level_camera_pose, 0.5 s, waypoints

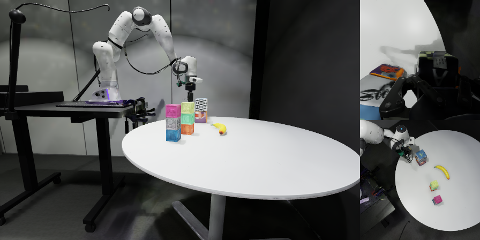R 74 149 1252, -2 100 -1, -4 1 100, 67. Camera 245, 0 20 98, 100 0 0
R518537563498600499496501600067

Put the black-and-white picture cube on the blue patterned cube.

R527499545500600500513500599026
